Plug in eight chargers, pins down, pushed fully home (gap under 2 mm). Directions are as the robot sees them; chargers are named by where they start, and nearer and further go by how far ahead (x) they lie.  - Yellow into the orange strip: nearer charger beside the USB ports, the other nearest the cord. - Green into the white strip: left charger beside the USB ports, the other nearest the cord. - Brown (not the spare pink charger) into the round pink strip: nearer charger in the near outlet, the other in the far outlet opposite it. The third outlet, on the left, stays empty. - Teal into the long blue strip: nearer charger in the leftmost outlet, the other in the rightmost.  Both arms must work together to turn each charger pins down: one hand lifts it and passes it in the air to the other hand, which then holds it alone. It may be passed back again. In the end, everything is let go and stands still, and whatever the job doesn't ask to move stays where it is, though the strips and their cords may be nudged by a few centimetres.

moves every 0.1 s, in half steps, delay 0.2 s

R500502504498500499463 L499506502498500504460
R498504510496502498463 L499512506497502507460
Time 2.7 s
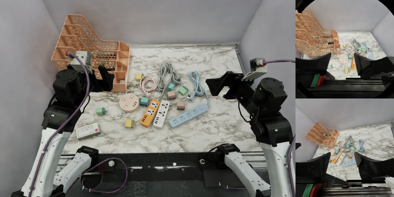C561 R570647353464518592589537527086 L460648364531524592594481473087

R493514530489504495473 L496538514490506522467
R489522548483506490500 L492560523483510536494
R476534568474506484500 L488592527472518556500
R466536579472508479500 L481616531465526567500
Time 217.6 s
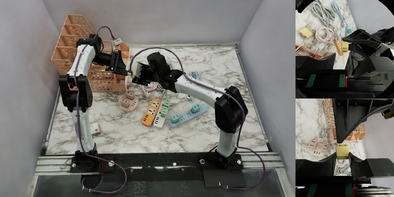C561 R490692391423549542516452586041 L482688394593537495529420448051

hold
hold
hold
hold
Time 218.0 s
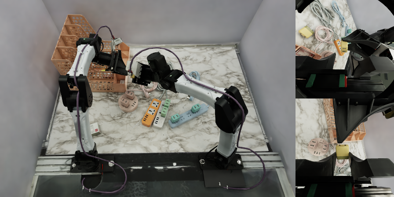C561 R490692391423549542516452586041 L482688394593537495529420448051

hold
L502504501
L503504499
L512506497502498501500
L520506496
L527508493
L528500495504496500500
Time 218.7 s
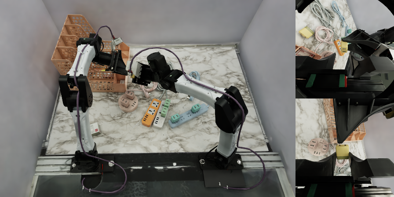C561 R490692391423549542516452586041 L483689394593537495529420448051

L525496498506496501500
L517494501506494501500
L514496504504494500500
L513500501
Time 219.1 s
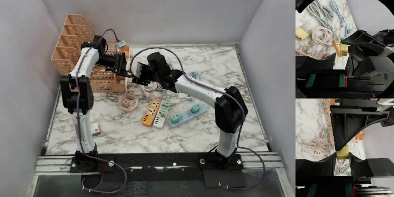C561 R490692391423549542516452586041 L488690393593537495528420447051

L515502500
L515500500
L512498499
L507496499
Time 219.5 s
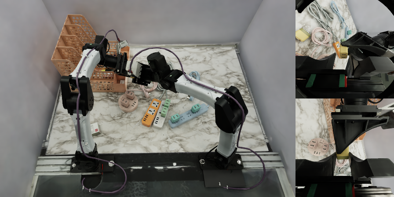C561 R490692391423549542516452586041 L490691393593536496528420448051

L501496498
L499494497
L499496497
L499496497
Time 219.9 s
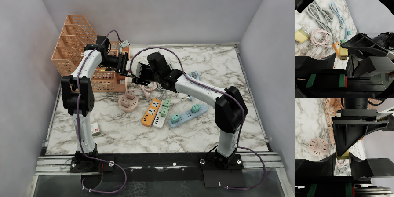C561 R490692391423548542516452586041 L491691393593536496528420447051

L499496497
hold
hold
L499506502
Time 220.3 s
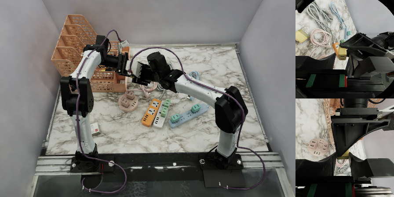C561 R490692391423548542517452586041 L491690393593536497529420447051

L499508502
L500506500
L500504500
hold
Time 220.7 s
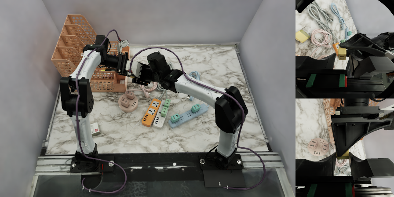C561 R490692391423549542516452586041 L491690393593537498530421447051

hold
hold
L500502500500500500460
L500502500500500500460
L500502500500500500460
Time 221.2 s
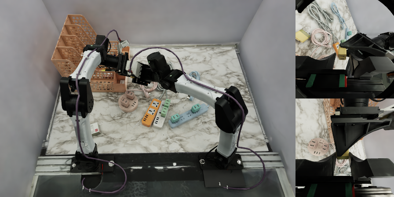C561 R490692391423549542516452586041 L491690393593537498530421447046

L501500498498500499475
L500500500498500499475
L500500500498500499475
hold
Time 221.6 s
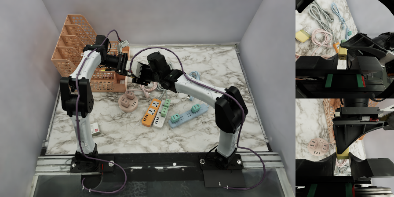C561 R490692391423549542517452586041 L491690393593537498530421446026

hold
R500500500500500500517
R500500500500500500517
R500502500500500500516
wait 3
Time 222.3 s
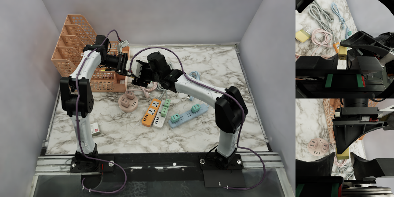C561 R490692391423549542517452586057 L491690393593537498531421447026

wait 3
R505500498
R511498496
R532492488
R554486478
R582464504503508493500
R595436532509514489500
R602420562511520481489
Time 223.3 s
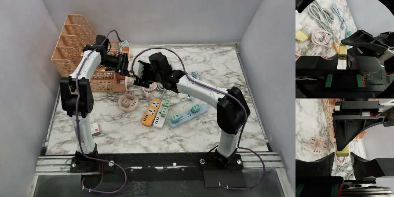C561 R496691391425549543518452586057 L491690393593537498531421447026

R606418577512526475489
R612420573510528467491
R617436567506530463500
R623460554499530458500 L506502496498502504490
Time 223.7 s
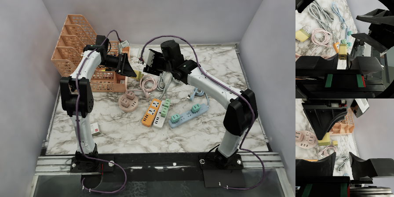C561 R508677401432548555524444579046 L491690393593537498531421447026

R625480548494530455500 L511504494497502507490
R614502534490526458500 L531518481488504521490
R601510524489522462500 L549532470482504536490
R570520510487516470500 L567552449475504559490
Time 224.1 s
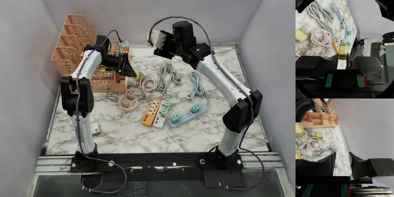C561 R527659413449551569528434569046 L492690392592538496531420448026

R547524504488510477500 L574566435470502574490
R527530499488506483500 L564572422474498591490
R516534499488502488500 L552574416478494602490
R513530501491502491500 L530570415488490609490
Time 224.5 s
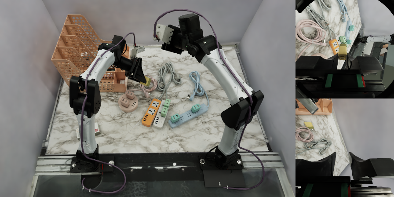C561 R535658414459556572526432568046 L507697382579559483547424454026

R509526504492502494500 L516564417500488612490
R507524503494502495500 L499554420513486611490
R505524502494502495500 L487542428525486610490
R505522502494502495500 L473536448532486594490
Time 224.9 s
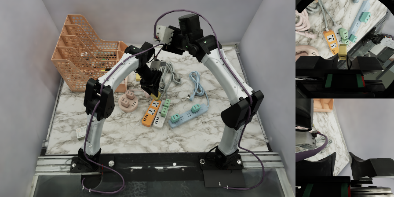C561 R536659413460558571525432569046 L517705366544587478574451455026

R504518502495502496500 L466534469535486578490
R502510501 L456536495528486554490
L453536516520486538490
R500494500 L453538525514488526490
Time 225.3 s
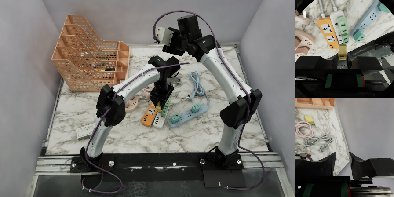C561 R536662414462561569524434571046 L520708355513599489585483450026

R498494499 L462536526511492518490
R498494499 L470534528511492514490
R498494499 L473532530511492509490
R500494500 L474528528511494509490
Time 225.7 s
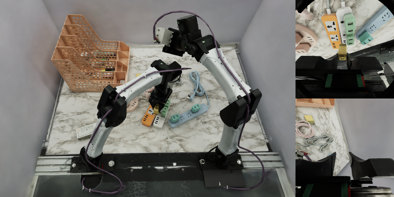C561 R536662414463562569524434571046 L517713356506599490588490453026

R500494500 L475524526511494509490
R498496499 L478514523511496509490
L479510521512496508490
L477508520511496509490
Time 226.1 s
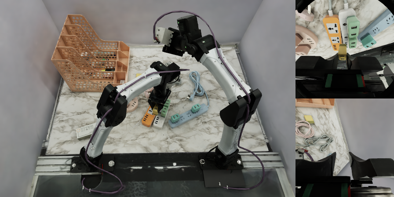C561 R536662414463561570524434571046 L516716357506599490588490454026

L476508520511496509490
L476506520511496509490
L479504517509496509490
L485498513508498506490
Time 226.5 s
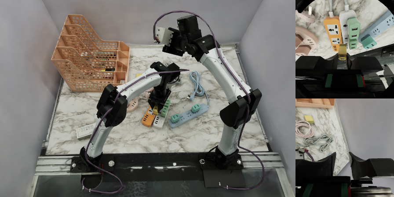C561 R536662414463561570524434571046 L515717357504600492589492454026

L494492508505500502490
L498492504
L500492500
L501492498
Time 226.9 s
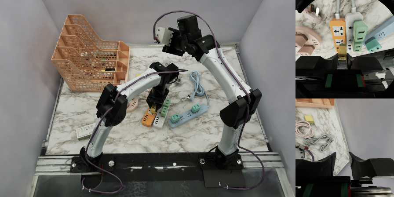C561 R536662414463561570524434571046 L513718359501600495589497455026

L501492498
L501492498
L501492498
L501492498
L501492498
L501494498
hold
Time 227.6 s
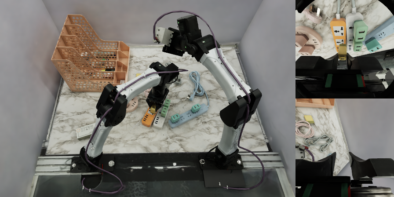C561 R536662414463561570524434571046 L513717359501600495589497455026

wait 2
L499502502
L498504504500498500490
L498510505
L498514505
L496518505
L497520503
L499520502
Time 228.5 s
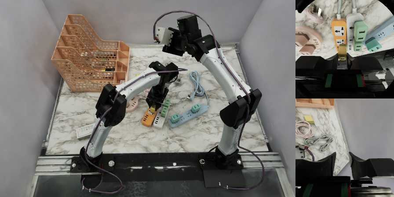C561 R536662414462561570524434571046 L513717360501600495589497455026

L499518502
L499516502
L499514502
L500514500
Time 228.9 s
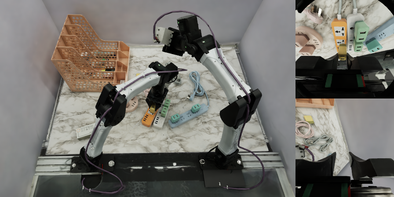C561 R536662414462561570524434571046 L513718360501600495590497456026

L499512502
L500510500
L500506500
L500506500
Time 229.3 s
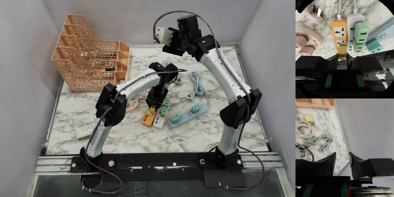C561 R536662414462561570524434571046 L513719360501600495590497456026

hold
hold
hold
L498502499
L498502499
L496500498
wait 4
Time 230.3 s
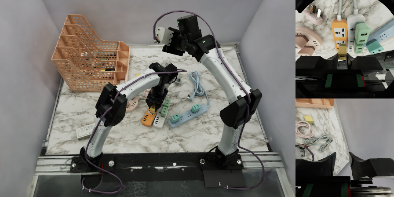C561 R536661414462561570524434571046 L513719360501600495590497456026

hold
L499500497
L499504497
L501504498
L502504501
L505502504
L505504502
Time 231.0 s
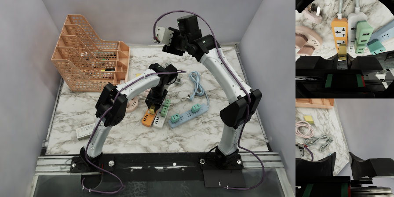C561 R536661414462561570524434571046 L512720359500600494590497456026

L504508502
L504512502
L503516503
L504522502
L505530502
L505538502
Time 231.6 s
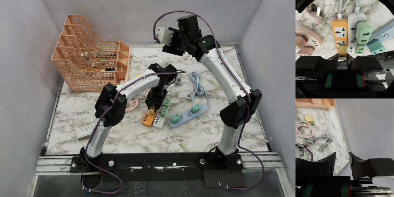C561 R536661414462561570524434571046 L512720359501600495590497456026

L505538504
L505546504
L505554504
L505552504
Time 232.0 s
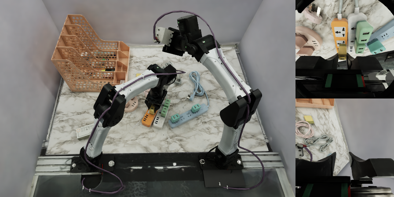C561 R536661414462561570524434571046 L512720359502600496590496456026

L507560503
L507568503
L507568503
L506576505
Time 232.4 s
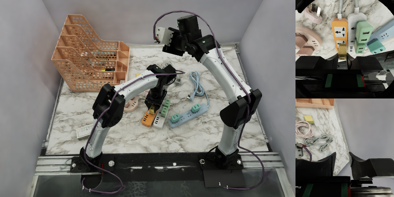C561 R536661414462561570524434571046 L512720359503600497590496456026

L507584503496500505490
L507584503496500505490
L500500500500500500490
hold
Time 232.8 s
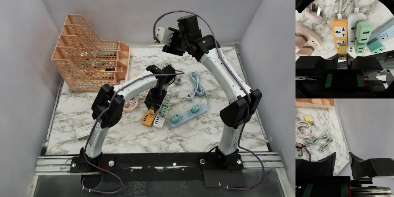C561 R536661414462561570524434571046 L512720359505600498590495456026

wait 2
L500500500
L502494501
L504480500
L509466500498502504490
L516458499496502505490
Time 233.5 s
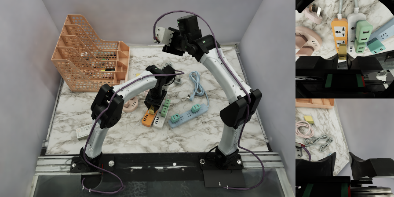C561 R536661414462561570524434571046 L511720359504600498590495456026

L518460495494504508490
L512478488491504511490
L504492482490504513490
L498504479491502511490
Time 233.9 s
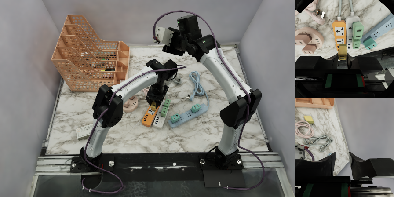C561 R536661414462561570524434571046 L514712361506600499590494456026

L500508485494502508490
L501516492496502505490
L504522495
L503522497
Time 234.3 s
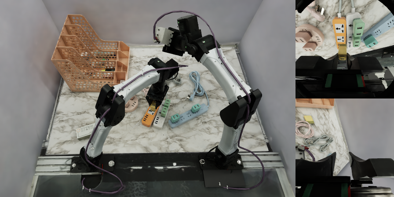C561 R536661414462561570524434571046 L513711360502600496590496456026

L503528497
L504530500499500502490
L504532500
L506528501
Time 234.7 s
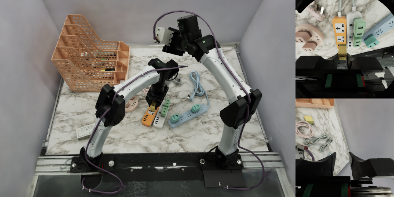C561 R536661414462561570524434571046 L512713359502600495590496456026

L507522503
L509516504
L508514501
L506510501
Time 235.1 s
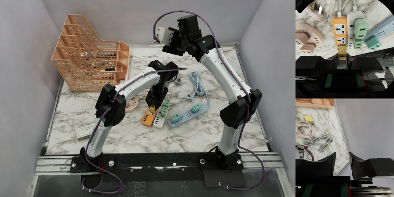C561 R536661414462561570524434571046 L512716359501600495590497456026

L504510500
L504510500
L504510500
L504508500
L504508500
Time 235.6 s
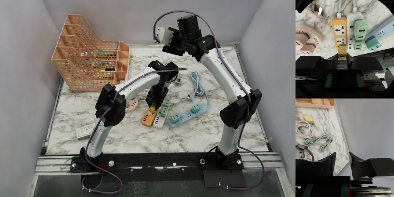C561 R536661414462561570524434571046 L513716360502600495590496456026

L503506499
L501506498
L500506500
L500506500
